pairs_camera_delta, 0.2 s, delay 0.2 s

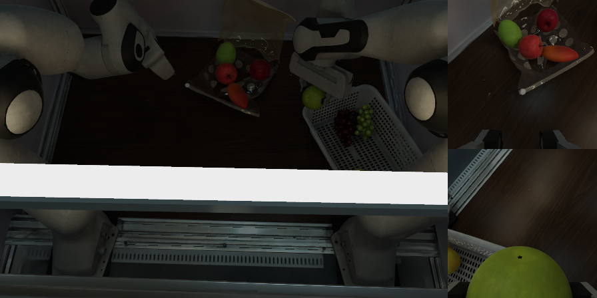R 264 -157 1159, -7 78 62, -61 -52 60, 65. L -187 -258 1150, 29 24 93, 57 74 -36, 27. Camera 1150, 2 -45 -89

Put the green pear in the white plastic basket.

R: position x=+136 y=+69 z=-32 rotation rx=-2.7 ry=+6.0 rz=+5.5 grip=-5 | L: position x=+0 y=+0 z=+0 grip=+1
